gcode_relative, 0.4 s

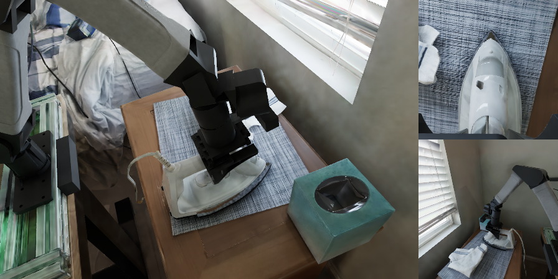R 331 -133 79, 14 3 -99, -2 -100 -4, 54. Camera 253 -466 551, 17 65 -74, 91 -38 -13

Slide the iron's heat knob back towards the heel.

G91 G1 X0.3 Y-0.1 Z-8.0 A0.0 B0.0 C0.0 S56.3
